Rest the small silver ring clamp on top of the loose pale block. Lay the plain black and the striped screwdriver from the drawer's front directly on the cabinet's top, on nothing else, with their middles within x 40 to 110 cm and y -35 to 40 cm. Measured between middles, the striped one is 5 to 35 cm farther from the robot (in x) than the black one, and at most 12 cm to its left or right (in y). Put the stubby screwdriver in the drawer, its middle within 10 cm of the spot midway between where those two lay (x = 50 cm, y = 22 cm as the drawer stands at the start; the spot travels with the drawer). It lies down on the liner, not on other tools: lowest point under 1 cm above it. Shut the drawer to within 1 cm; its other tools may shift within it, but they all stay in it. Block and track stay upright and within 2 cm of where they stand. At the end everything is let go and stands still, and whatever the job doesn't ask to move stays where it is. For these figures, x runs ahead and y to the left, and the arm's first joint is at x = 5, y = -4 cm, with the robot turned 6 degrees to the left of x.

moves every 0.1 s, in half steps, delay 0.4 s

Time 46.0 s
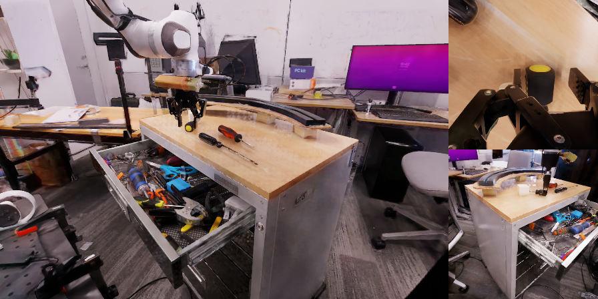C524 R462562439498600498403499523052e409447346

R508498506
R504496504
hold
hold
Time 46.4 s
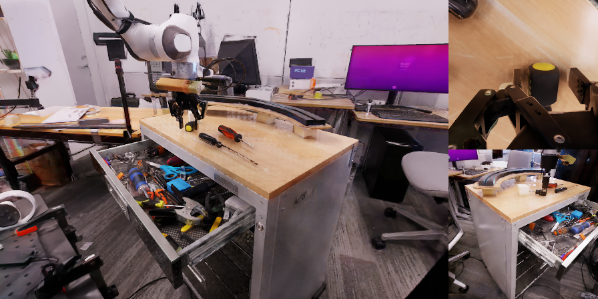C524 R463564440499600499403500522052e410447347

hold
hold
hold
hold
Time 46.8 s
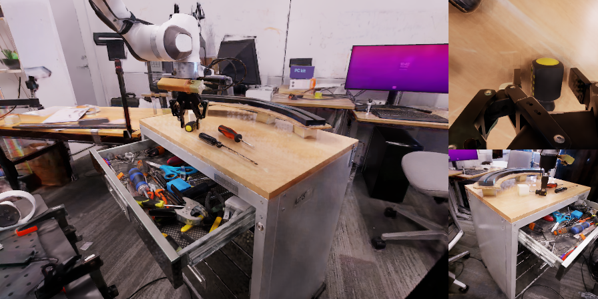C524 R464564441500600500402500522052e410448347

hold
hold
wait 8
R500500500500500500460
R500500500500500500460
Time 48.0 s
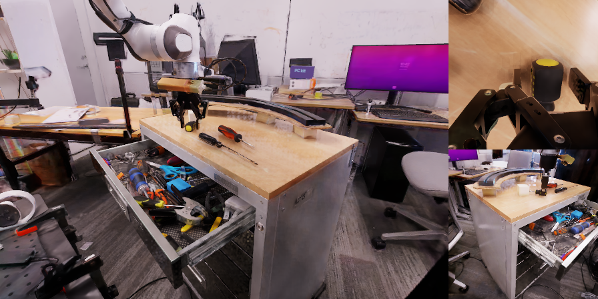C524 R464564441500600499402500522052e410448347

R500500500500500500460
R500500500500500500460
R500500500500500500468
R500500500500500500470
R500500500500500500470
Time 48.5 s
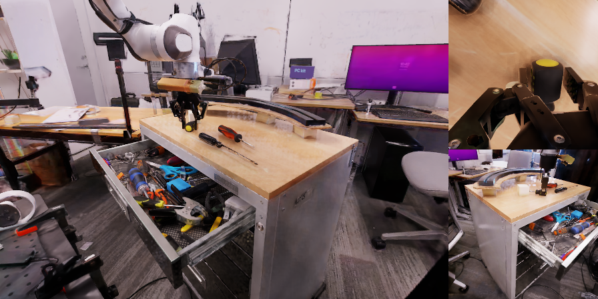C524 R464564441500600499402500522041e410448347

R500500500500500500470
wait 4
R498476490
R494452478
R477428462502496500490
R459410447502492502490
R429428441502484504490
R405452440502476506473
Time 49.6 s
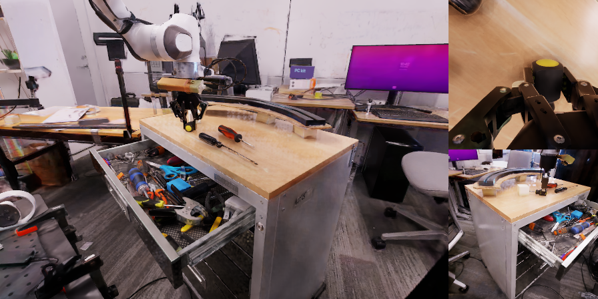C524 R464563441500600499402500522031e410447347

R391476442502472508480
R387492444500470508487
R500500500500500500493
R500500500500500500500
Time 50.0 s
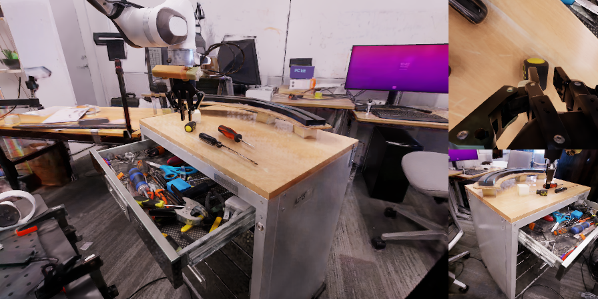C524 R460553437500600499401500516017e406442342

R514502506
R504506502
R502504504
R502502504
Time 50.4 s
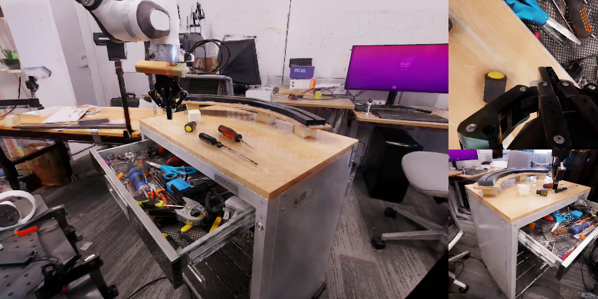C524 R449551432498600497400498505000e400437337

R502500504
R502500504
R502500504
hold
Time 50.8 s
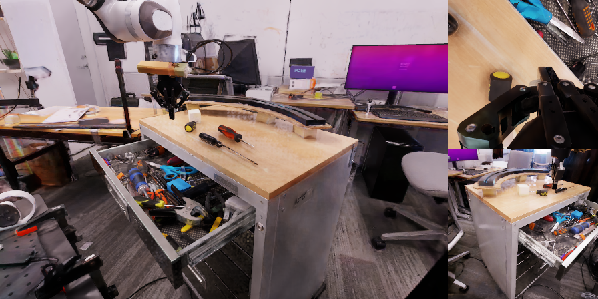C524 R450552432498600497400498506000e401438337

hold
hold
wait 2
R516504510500506500540
R530508517502510498540
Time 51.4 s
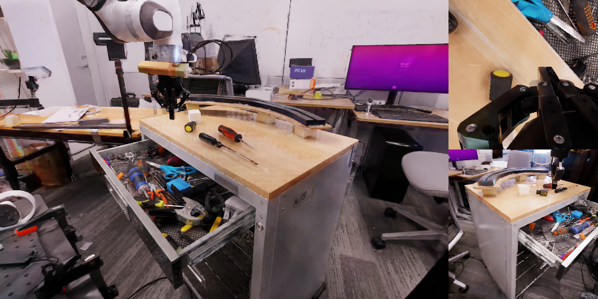C524 R450552433498600497400498505000e401438338

R543512525502514498540
R547516529502514498540
R545516529502514498533
R541514525500512498525
R532512521500510498517
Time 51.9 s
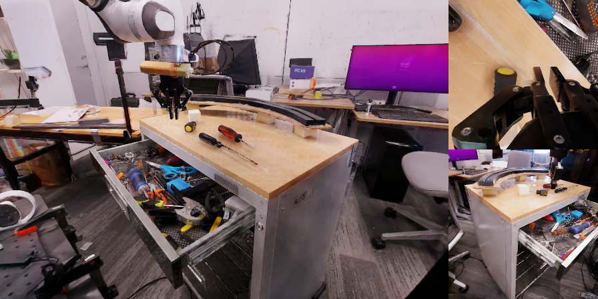C524 R453552434498600498400498508015e403439338

R526508517500508498509
R522506514500508498500
R520504512500508498500
R520504510500508498500
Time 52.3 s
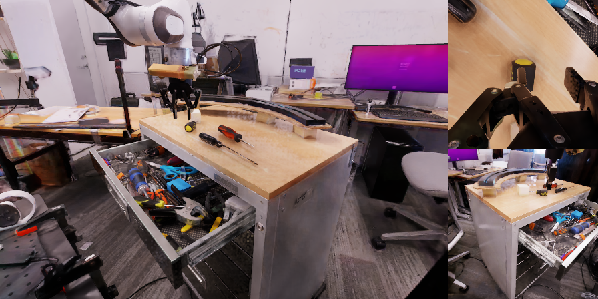C524 R458554437498600499401498513043e406442341

R520504508498508498500
R516504506498506498500
R510504504
R506502502
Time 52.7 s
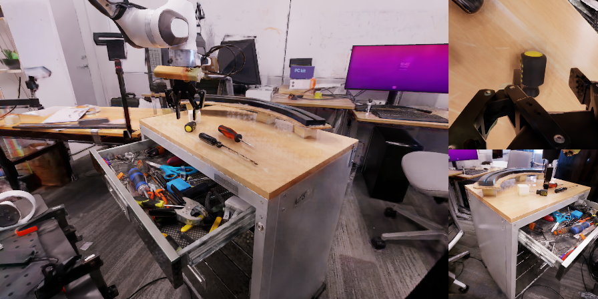C524 R461555440499600500401499516053e408444343

hold
hold
hold
hold
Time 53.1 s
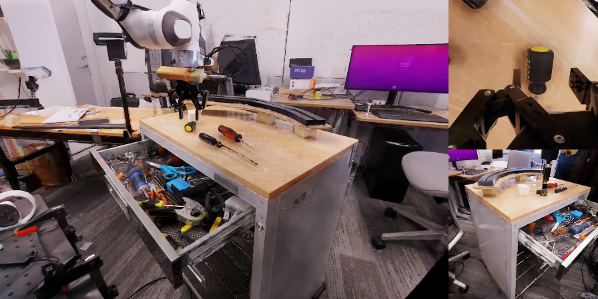C524 R464555441499600500402499518053e409445344

hold
hold
hold
hold
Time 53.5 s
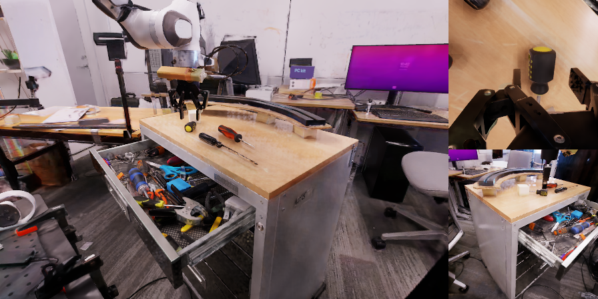C524 R464555441499600500402499519053e409445345

hold
hold
hold
hold
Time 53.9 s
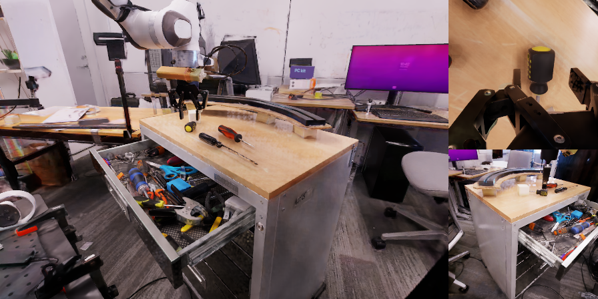C524 R464556441500600499402500519053e409446345

R498512498
R498524498
R500524498
R500528498
R502528500
R502526502504502498500
R502522504
R504522504504502496500
R502522504504502496500
